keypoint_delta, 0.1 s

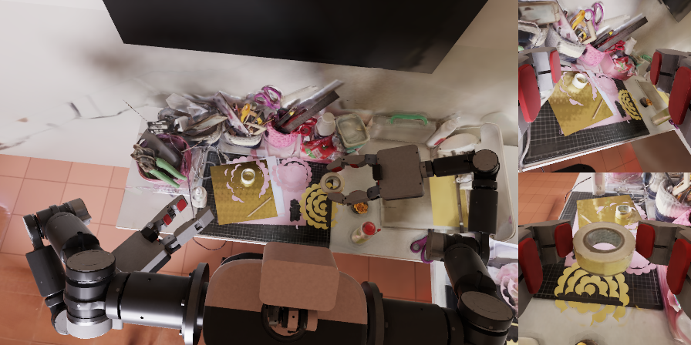R 237 1127 363, -85 52 3, 5 2 100, 64. L -167 1066 271, 64 24 73, 71 -55 -44, 106. Camera 1296, 1 94 33, 100 -1 0

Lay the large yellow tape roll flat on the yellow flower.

R499512499503499498498499489 L499500501499499501499498501
